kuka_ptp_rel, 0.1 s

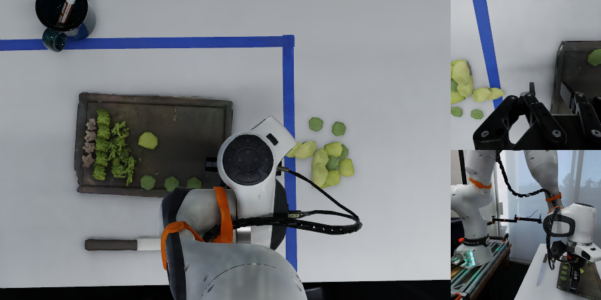R joints -5 25 -4 -138 0 164 3, 481 -73 71, 0 -1 -100, 21 98 -1, 46. Camera 450 -32 1117, 7 -1 -100, -15 -99 0

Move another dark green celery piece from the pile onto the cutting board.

PTP_REL {A1 -1.43, A2 0.75, A3 0.01, A4 1.53, A5 0.09, A6 -0.77, A7 -1.48}
